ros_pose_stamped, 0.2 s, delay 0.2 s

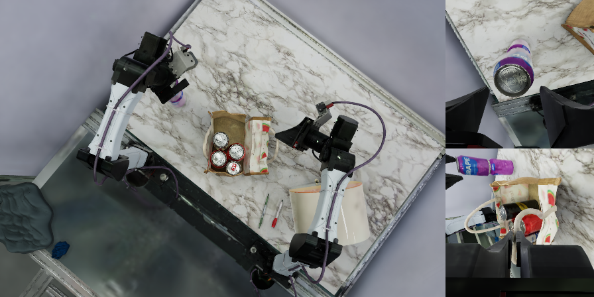R 364 -20 209, -3 86 -50, 29 -47 -83, 8. L 260 363 240, 35 -10 -93, -33 -94 -3, 80. Camera 155 47 1204, 6 5 -100, 62 -78 0
right_pose: {position: {x: 0.3644, y: -0.0200, z: 0.2088}, orientation: {x: -0.856, y: -0.133, z: -0.060, w: 0.495}}
right_gripper: {position: 0.0082}
left_pose: {position: {x: 0.2598, y: 0.3634, z: 0.2401}, orientation: {x: 0.968, y: -0.166, z: 0.185, w: 0.018}}
left_gripper: {position: 0.0797}

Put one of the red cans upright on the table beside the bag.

right_pose: {position: {x: 0.3646, y: -0.0200, z: 0.2090}, orientation: {x: -0.856, y: -0.133, z: -0.060, w: 0.495}}
right_gripper: {position: 0.0000}
left_pose: {position: {x: 0.2729, y: 0.3337, z: 0.2936}, orientation: {x: 0.950, y: -0.240, z: 0.199, w: 0.029}}
left_gripper: {position: 0.0801}
